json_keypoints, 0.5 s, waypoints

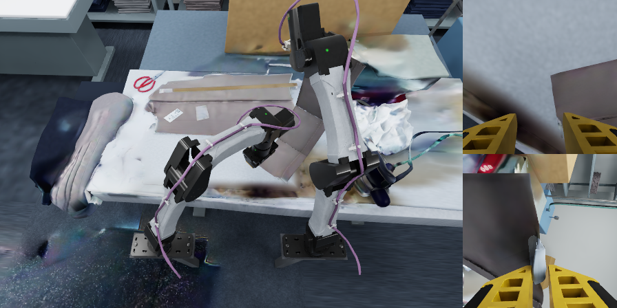R 439 -255 414, 64 -64 -43, 32 -29 90, 8. L 279 -70 95, 10 3 -100, 67 -74 4, 33. Camera -118 7 880, 47 2 -88, 1 -100 -2
{"right": {"points": [362.5, -178.7, 465.8, 434.3, -251.2, 401.2, 443.5, -259.4, 426.8]}, "left": {"points": [267.8, -73.1, 214.5, 297.1, -89.6, 96.3, 261.5, -50.3, 93.9]}}

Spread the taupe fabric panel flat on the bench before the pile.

{"right": {"points": [361.8, -178.8, 466.4, 435.2, -252.6, 405.7, 441.6, -258.4, 423.8]}, "left": {"points": [272.4, -126.5, 180.6, 291.0, -140.3, 60.5, 253.6, -111.3, 60.7]}}
